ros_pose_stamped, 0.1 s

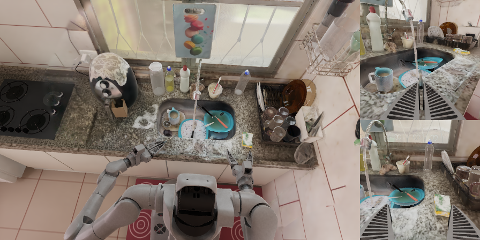R 332 -265 272, 92 -1 -39, 0 -100 0, 119. L 378 186 204, 64 -71 -30, -73 -68 6, 7. Camera -115 49 1420, 48 3 -88, 7 -100 1
right_pose: {position: {x: 0.3323, y: -0.2650, z: 0.2717}, orientation: {x: 0.835, y: -0.001, z: 0.551, w: 0.002}}
right_gripper: {position: 0.1189}
left_pose: {position: {x: 0.3779, y: 0.1861, z: 0.2038}, orientation: {x: 0.747, y: -0.306, z: 0.531, w: 0.257}}
left_gripper: {position: 0.0071}

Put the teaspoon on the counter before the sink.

left_pose: {position: {x: 0.3592, y: 0.1890, z: 0.1911}, orientation: {x: 0.722, y: -0.347, z: 0.537, w: 0.264}}
left_gripper: {position: 0.0006}
